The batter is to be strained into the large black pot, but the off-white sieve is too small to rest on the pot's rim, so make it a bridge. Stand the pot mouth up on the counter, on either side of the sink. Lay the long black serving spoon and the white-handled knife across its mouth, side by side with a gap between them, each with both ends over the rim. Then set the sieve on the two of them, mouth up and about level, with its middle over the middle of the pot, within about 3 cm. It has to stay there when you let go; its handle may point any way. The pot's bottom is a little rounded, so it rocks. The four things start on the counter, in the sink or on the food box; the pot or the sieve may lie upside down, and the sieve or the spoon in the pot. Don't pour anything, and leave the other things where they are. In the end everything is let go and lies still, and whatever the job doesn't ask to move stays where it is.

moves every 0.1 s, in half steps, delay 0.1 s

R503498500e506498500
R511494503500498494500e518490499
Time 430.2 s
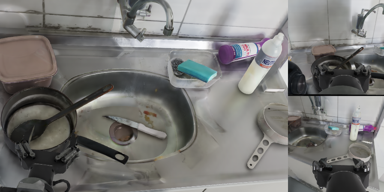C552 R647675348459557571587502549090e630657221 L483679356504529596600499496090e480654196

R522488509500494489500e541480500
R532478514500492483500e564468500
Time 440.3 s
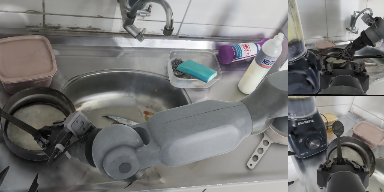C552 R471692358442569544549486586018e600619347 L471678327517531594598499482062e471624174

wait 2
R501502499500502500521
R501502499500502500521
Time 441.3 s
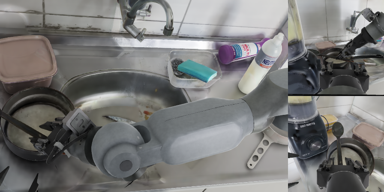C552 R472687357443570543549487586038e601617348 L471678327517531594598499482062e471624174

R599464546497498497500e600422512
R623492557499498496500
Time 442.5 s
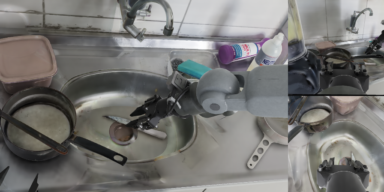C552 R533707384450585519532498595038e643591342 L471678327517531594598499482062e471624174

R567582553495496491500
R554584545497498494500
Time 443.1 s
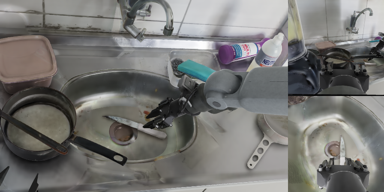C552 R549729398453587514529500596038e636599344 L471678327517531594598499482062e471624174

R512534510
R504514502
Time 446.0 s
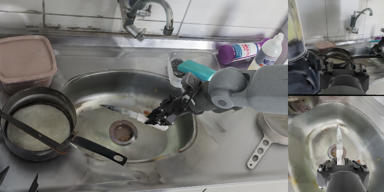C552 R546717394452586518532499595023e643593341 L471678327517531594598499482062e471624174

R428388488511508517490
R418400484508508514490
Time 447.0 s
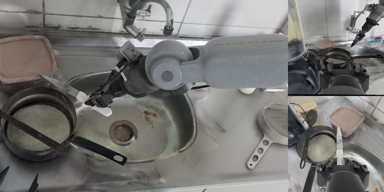C552 R498685381455586524546500589023e615582351 L471678327517531594598499482062e471624174

R426516480497500494490
R465540486e443496501
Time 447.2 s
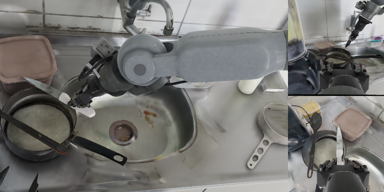C552 R488684378457588523547500589023e604581353 L471678327517531594598499482062e471624174

R497544497e469488499
R506528500
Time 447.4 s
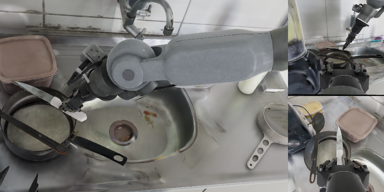C552 R485689377457588522547501589023e600582353 L471678327517531594598499482062e471624174

R501510504
R501504501
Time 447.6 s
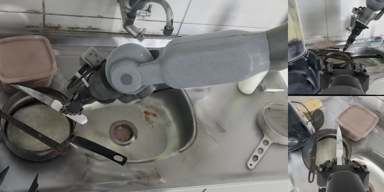C552 R485690377458588522546500589023e598581353 L471678327517531594598499482062e471624174

hold
hold
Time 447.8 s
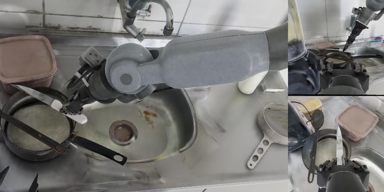C552 R485690377458588522546500589023e598581353 L471678327517531594598499482062e471624174

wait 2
R506502497
R509502495
R507502496
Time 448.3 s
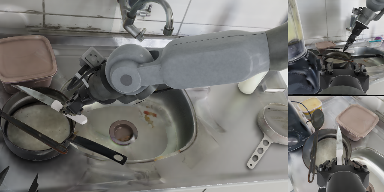C552 R485691377458588522546500589023e598581353 L471678327517531594598499482062e471624174

R506500500
hold
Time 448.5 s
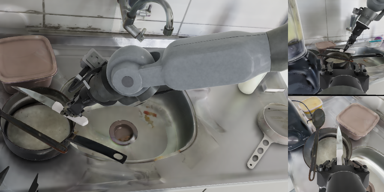C552 R486691376458588522546500589023e599581353 L471678327517531594598499482062e471624174

hold
R503498503
R503498503
hold
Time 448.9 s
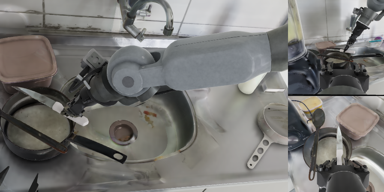C552 R486691376458588522546500589023e599581353 L471678327517531594598499482062e471624174

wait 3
R500500500500500500520
R500500500500500500520
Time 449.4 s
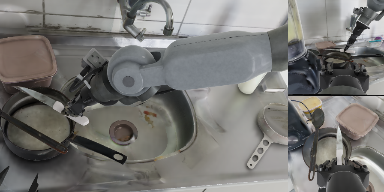C552 R486691377458588522546500589023e599581353 L471678327517531594598499482062e471624174

R500500500500500500518
R500498500500500500506
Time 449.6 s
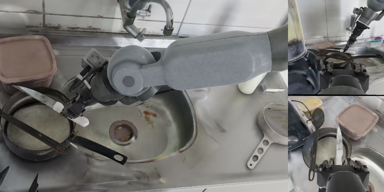C552 R486691377458588522546500589039e599581353 L471678327517531594598499482062e471624174

R500478500e497472497
R500456500e499456496
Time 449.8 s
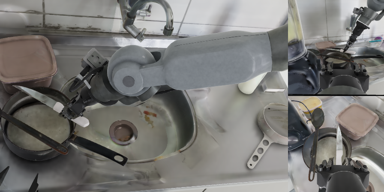C552 R487690376458588522547500588042e599580353 L471678327517531594598499482062e471624174

R521434502501492499500
R545426498500486497500
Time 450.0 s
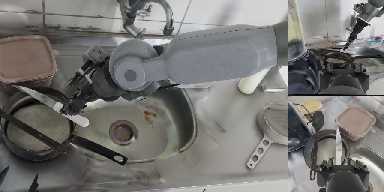C552 R487686376458588522546500589042e600575352 L471678327517531594598499482062e471624174

R590458508502480496500
R620492510503474494500e581434475
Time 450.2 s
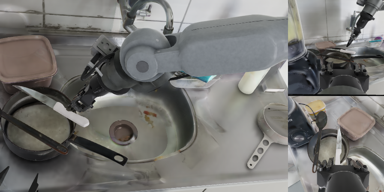C552 R492679375458589519539499592042e606570351 L471678327517531594598499482062e471624174

R646520508502472490505e577432468
R647518512503470489505
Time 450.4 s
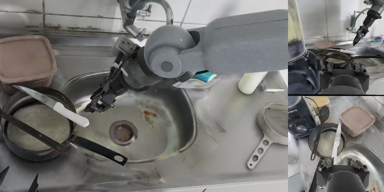C552 R504680375457589514529498596042e614564348 L471678327517531594598499482062e471624174

R644516509502472490505
R641518506502472490500e563458465
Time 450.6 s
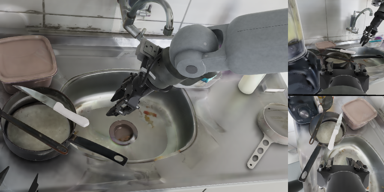C552 R518682376459591511517496598046e621559345 L471678327517531594598499482062e471624174

R640518505502472490500e553458463
R641518506503472489500
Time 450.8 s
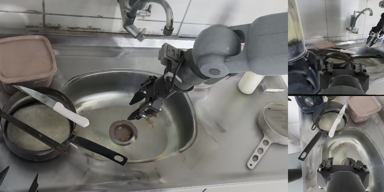C552 R531684376461592507506496600048e627556342 L471678327517531594598499482062e471624174

R641518506502472490500
R640518505500472492500
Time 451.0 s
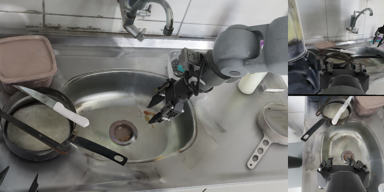C552 R545685376463593503494494600048e632553339 L471678327517531594598499482062e471624174

R641520506500472492506
R641520506503472492506
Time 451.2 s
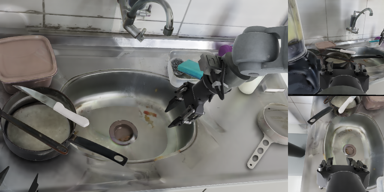C552 R558687375466594499482495598048e638552335 L471678327517531594598499482062e471624174

R641520506502472490506
R640518505502474490500
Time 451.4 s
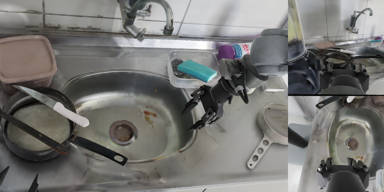C552 R571689375469595496471494596053e642551333 L471678327517531594598499482062e471624174

R640518508502474490500e552514470
R639518504502472490500e552518470
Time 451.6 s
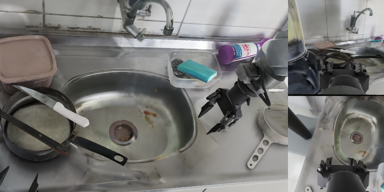C552 R585691376473596493460495592055e646552330 L471678327517531594598499482062e471624174

R636520506502472493500
R639520504500472492500
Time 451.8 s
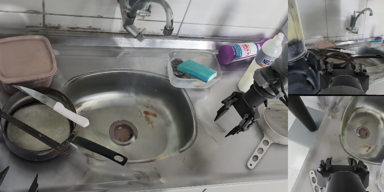C552 R598693376476597491450496586055e651553327 L471678327517531594598499482062e471624174

R641520504502472490506
R640520505502472490506
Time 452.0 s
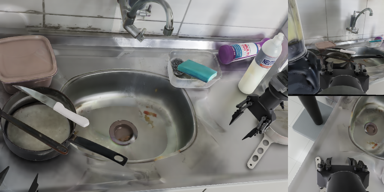C552 R611695376480597489440497580056e654555325 L471678327517531594598499482062e471624174

R631520505502474490505
R624524503503476492500e536530480
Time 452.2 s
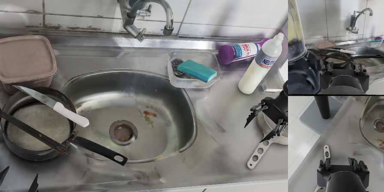C552 R625696376484598487432498573060e657556324 L471678327517531594598499482062e471624174

R581534501502486496500e527536491
R540546501501496499500
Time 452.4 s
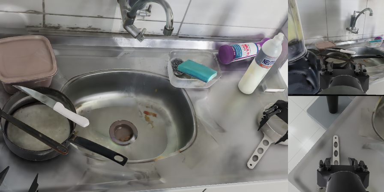C552 R636699376488598487426500567061e659559322 L471678327517531594598499482062e471624174

R510530499
R504512496
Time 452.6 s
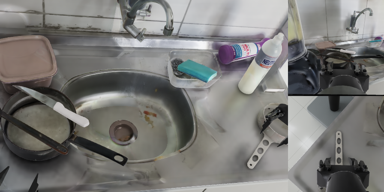C552 R638703376488599488425499566061e660561323 L471678327517531594598499482062e471624174

hold
hold
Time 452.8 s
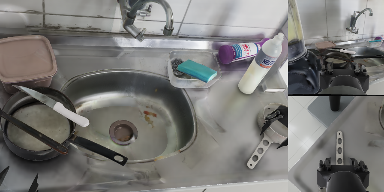C552 R639704376488599487425500566061e660562323 L471678327517531594598499482062e471624174

R503514503499500501500
R501526504498498504500
R503534500
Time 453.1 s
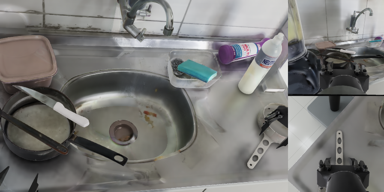C552 R639705377487598487425499566061e660563324 L471678327517531594598499482062e471624174

R503534500
R501526499
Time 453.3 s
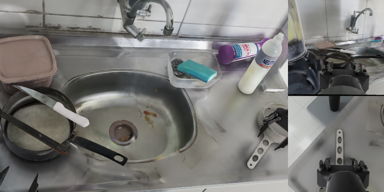C552 R639708377486598487424498565061e660565325 L471678327517531594598499482062e471624174

R500518500e504520502
R500508500500500500460e507514499
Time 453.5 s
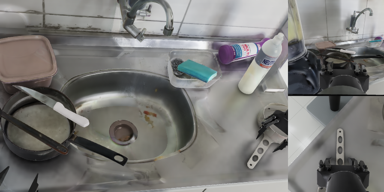C552 R639711377487598487424498565061e660567326 L471678327517531594598499482062e471624174

R500502500499500501460
R500498500500500500460
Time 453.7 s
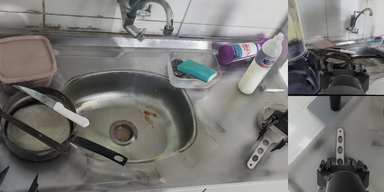C552 R639711377487598486424499565048e660568325 L471678327517531594598499482062e471624174

R501500499500500500460
R501500499500500500460
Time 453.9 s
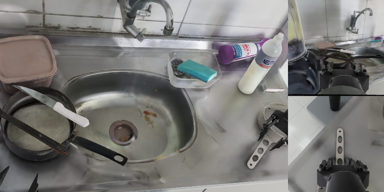C552 R639711377486598486424498565045e660568325 L471678327517531594598499482062e471624174

R503500500500500500460
hold
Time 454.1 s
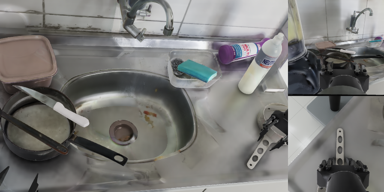C552 R639711377486598486424498565045e660568325 L471678327517531594598499482062e471624174

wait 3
R500482500
R500466500
R483446500
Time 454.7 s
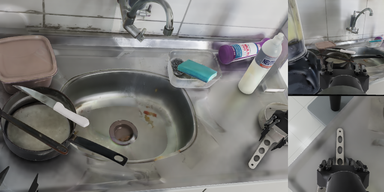C552 R639709376487598486424499565045e661567325 L471678327517531594598499482062e471624174

R472436499
R466442499
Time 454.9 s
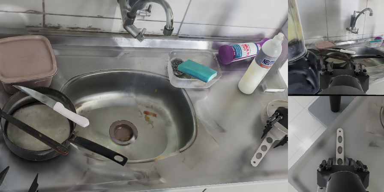C552 R638704376487598486424499565045e661564323 L471678327517531594598499482062e471624174

R472452499e516486476
R483474497e515498483
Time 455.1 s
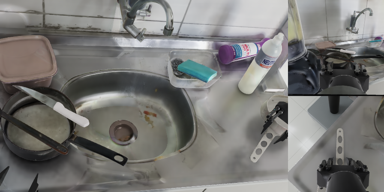C552 R635698376487598486424499565045e662561321 L471678327517531594598499482062e471624174

R489490503
hold
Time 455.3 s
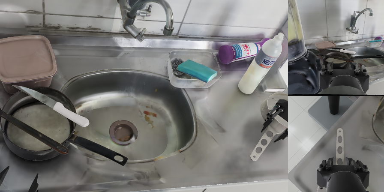C552 R634696376487598486424499565045e663561319 L471678327517531594598499482062e471624174

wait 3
R477494497501498504490
R461490493504496510490
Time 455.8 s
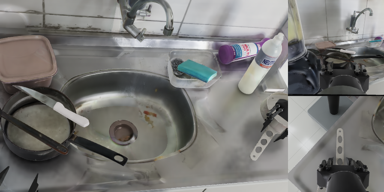C552 R633696376486598487424498565045e664561319 L471678327517531594598499482062e471624174

R425480488508492517490
R404474483511490523490
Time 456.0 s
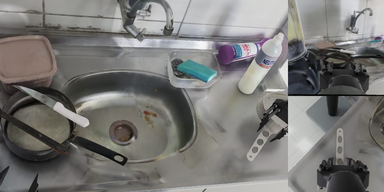C552 R628695375482598488423494563045e665561317 L471678327517531594598499482062e471624174

R382466480513488529490e536518460 L503500500503500489500
R379464480513488531490e536526460 L503498500506498478500
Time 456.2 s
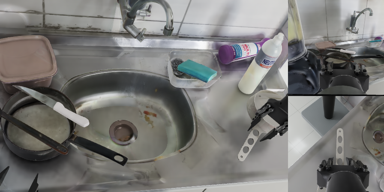C552 R618692373475596491421485560045e667562314 L472677327518530594598498482062e471624174

R372464478515486533490 L501498501509498461500
R373464477513486531490 L504498502513498447500
